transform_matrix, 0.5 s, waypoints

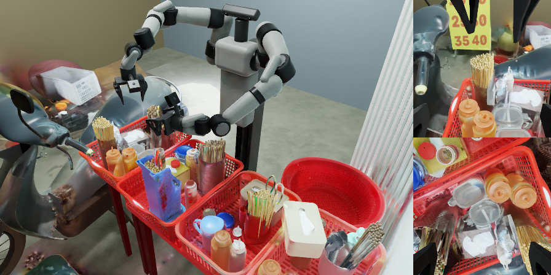R 498 -128 424, 3 4 -100, 91 -42 1, 72. L 492 8 400, 14 -99 -10, -99 -13 -3, 89. Camera 1093 812 983, -61 -56 -56, -68 74 0
right matrix: 0.417 0.908 0.029 0.498 0.907 -0.418 0.044 -0.128 0.052 0.008 -0.999 0.424; gripper: 0.072
left matrix: -0.014 -0.991 0.135 0.492 -0.098 -0.133 -0.986 0.008 0.995 -0.027 -0.095 0.400; gripper: 0.089

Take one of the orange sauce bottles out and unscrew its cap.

right matrix: 0.418 0.908 0.029 0.498 0.907 -0.419 0.044 -0.128 0.052 0.008 -0.999 0.424
left matrix: 0.007 -0.986 0.169 0.493 -0.080 -0.169 -0.982 0.006 0.997 -0.007 -0.080 0.401; gripper: 0.090
